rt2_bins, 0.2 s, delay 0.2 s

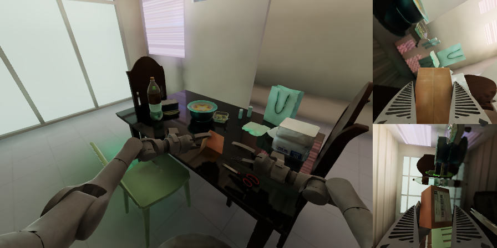R 461 -220 120, 73 68 -6, 2 -11 -99, 87. L 543 -79 131, 50 -82 -28, -19 -41 89, 91. Base. Camera -119 26 639, 86 -1 -52, -2 -100 -2

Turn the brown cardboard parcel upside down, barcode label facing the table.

0 127 126 128 124 127 129 118 130 126 129 150 115 113 72 128 128 128
